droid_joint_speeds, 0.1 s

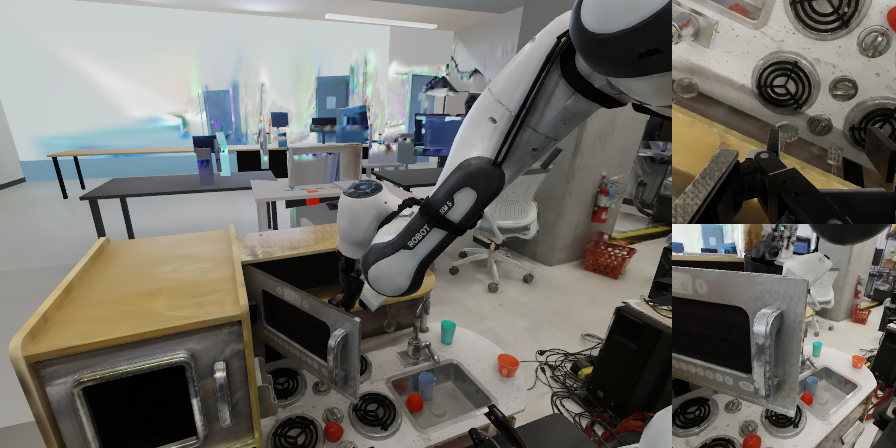R joints -30 28 37 -123 -56 154 23, 614 77 271, 28 -8 -96, -43 88 -20, 65. Camera 6 306 720, 90 -27 -33, -29 -96 0

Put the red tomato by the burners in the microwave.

[0.03, 0.16, -0.13, -0.02, -0.16, 0.00, 0.08, 0.26]
